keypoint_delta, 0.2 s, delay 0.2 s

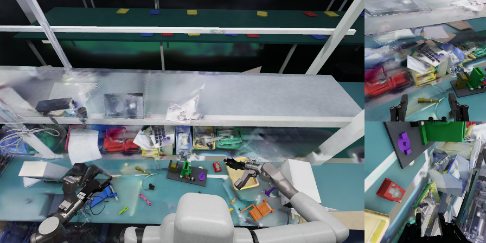R 297 1030 499, -65 57 50, -50 -82 29, 28. L -374 806 319, 38 28 88, 92 -3 -39, 70. Camera 1192, 1 77 63, 100 -1 0

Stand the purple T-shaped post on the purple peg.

R572485445497485520533476548
